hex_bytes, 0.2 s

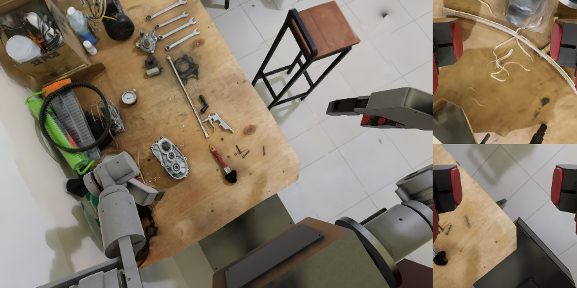R 433 756 234, -13 96 25, 95 19 -25, 106. L -281 1033 10, -1 100 0, -85 -1 52, 106. Camera 1056, 1 98 18, 100 -1 0

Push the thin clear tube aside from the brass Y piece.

8008008008008008000007FD81E7FF800800800000
